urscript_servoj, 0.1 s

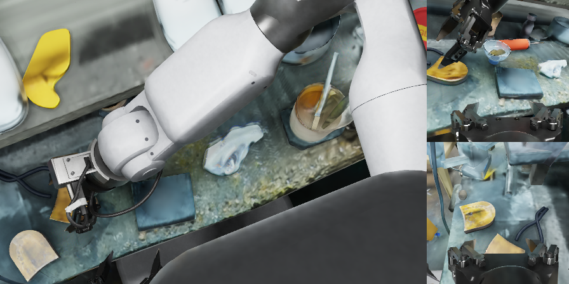R joints -153 -82 86 104 86 -20 8, 285 226 70, -2 61 -79, 100 2 -1, 87. L joints 138 -61 -27 -134 -21 3 3, 160 130 50, 68 -40 -61, -31 -92 26, 88. Camera 118 -4 1024, 18 -7 -98, -36 -93 0
servoj([-2.6658, -1.4232, 1.5058, 1.8224, 1.4954, -0.3488, 0.1438]) # right
rq_move(2) # right
servoj([2.4114, -1.0615, -0.4754, -2.3338, -0.3626, 0.0522, 0.0562]) # left
rq_move(0) # left

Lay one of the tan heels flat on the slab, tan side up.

servoj([-2.7465, -1.4278, 1.5188, 1.7833, 1.3335, -0.2966, 0.0612]) # right
rq_move(0) # right
